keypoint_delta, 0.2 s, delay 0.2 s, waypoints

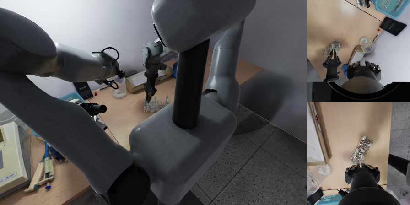R -35 643 691, -14 98 -10, 55 0 -84, 10. L -177 483 751, 11 64 76, -84 -35 42, 28. Camera 733, 0 69 73, 100 0 0

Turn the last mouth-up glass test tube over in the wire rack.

R498464503505500490494500507 L501500500496497502504500499
